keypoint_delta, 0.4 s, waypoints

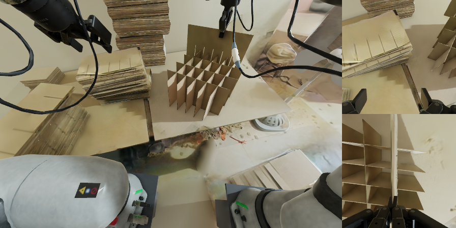R 235 291 661, 0 100 -2, 50 1 86, 3. L -234 183 364, 3 88 48, 99 3 -12, 89. Camera 588, -4 83 56, 100 5 0

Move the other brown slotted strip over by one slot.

R518501487503501507499501499
